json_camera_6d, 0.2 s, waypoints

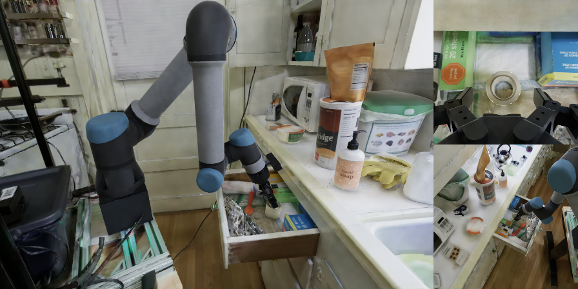R 209 207 812, 45 81 37, 9 37 -92, 85. Camera 384, -4 -93 -37
{"arm": {"position": [0.209, 0.207, 0.812], "rotation": [0.889, -0.448, -0.097, 0.086, 0.371, -0.925], "gripper": 0.085}}

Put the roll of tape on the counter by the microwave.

{"arm": {"position": [0.204, 0.212, 0.814], "rotation": [0.886, -0.454, -0.094, 0.090, 0.367, -0.926], "gripper": 0.085}}
